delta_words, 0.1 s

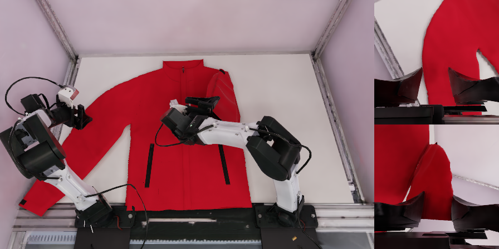R 74 796 525, 36 31 88, 1 -94 33, 57. L -442 887 554, 43 55 71, 86 -2 -51, 67. Camera 954, -2 87 49, 100 3 0

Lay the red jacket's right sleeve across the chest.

R left 11 down 6 near 14 tipaway 3 ccw 3 tipleft 18 L open 1
